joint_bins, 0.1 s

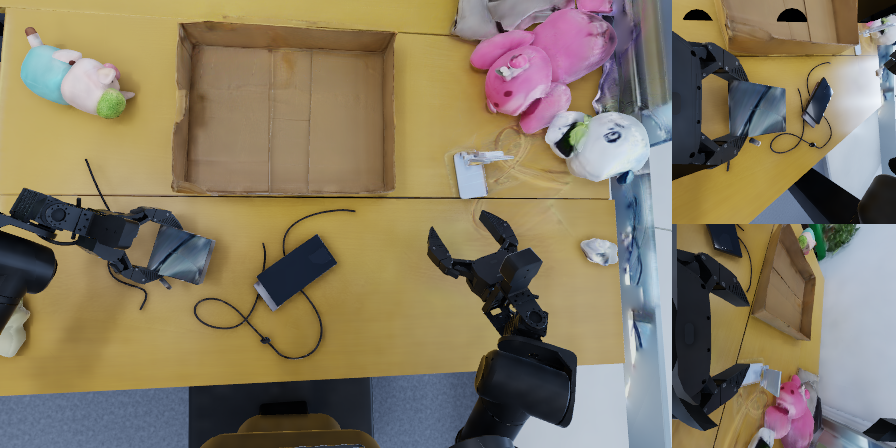R joints 27 -11 -34 -155 -6 68 44, 376 -331 131, 77 25 -58, 29 -96 -3, 108. L joints -9 61 -20 -107 5 4 -84, 316 227 37, -18 -55 -81, -95 31 0, 88. Camera 295 8 912, 8 -13 -99, -1 -99 13

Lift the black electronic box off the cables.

128 128 128 128 128 128 128 255 128 127 127 131 127 126 129 111
